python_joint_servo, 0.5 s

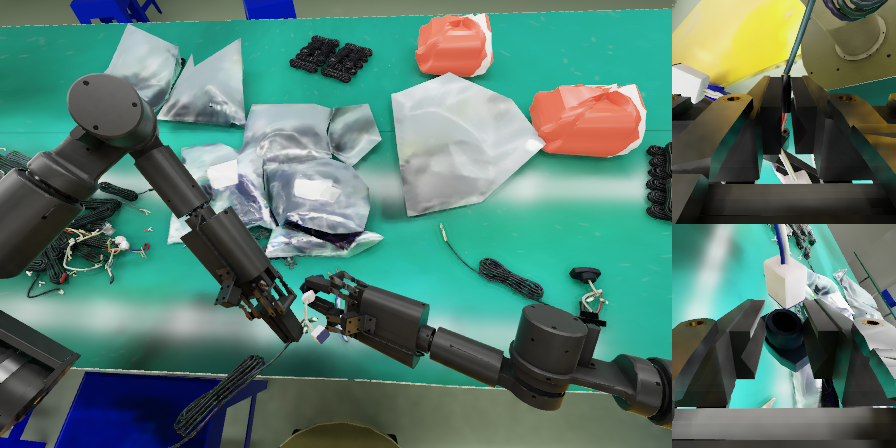R joints -28 70 -3 -90 16 12 4, 460 48 108, 41 85 -33, 73 -9 68, 24. L joints -151 -97 132 -49 -84 105 144, 382 72 168, -55 -52 -65, 0 78 -62, 6. Camera 297 -23 635, 50 6 -86, 4 -100 -4
right.servo_j([-0.482, 1.222, -0.044, -1.578, 0.278, 0.217, 0.072])
right.gripper.move(0.024)
left.servo_j([-2.633, -1.692, 2.298, -0.847, -1.461, 1.841, 2.506])
left.gripper.move(0.006)

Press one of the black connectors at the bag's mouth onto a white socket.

right.servo_j([-0.507, 1.197, -0.004, -1.653, 0.251, 0.275, 0.063])
right.gripper.move(0.000)
left.gripper.move(0.000)
